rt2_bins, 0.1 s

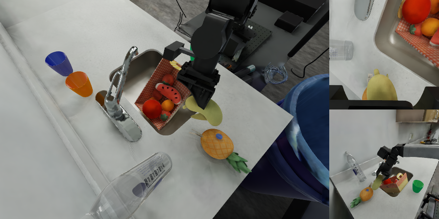R 525 206 129, 43 13 -89, -82 -36 -45, 40. Camera 757 289 515, -30 -33 -89, -74 67 0

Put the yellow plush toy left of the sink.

0 123 137 127 130 129 137 254
